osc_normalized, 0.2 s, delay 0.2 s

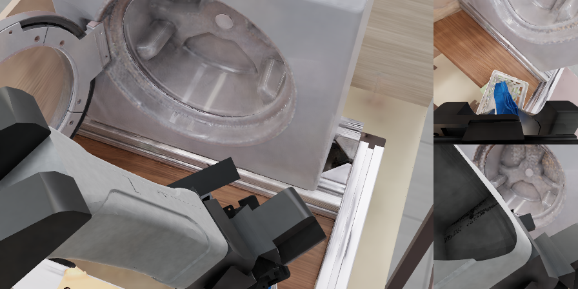R 224 -145 82, 52 16 -84, 62 -75 24, 55. Camera -67 -212 781, 55 20 -81, 34 -94 0

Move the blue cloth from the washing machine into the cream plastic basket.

[-0.014, 0.013, 0.109, 0.013, 0.015, 0.000, -0.49]
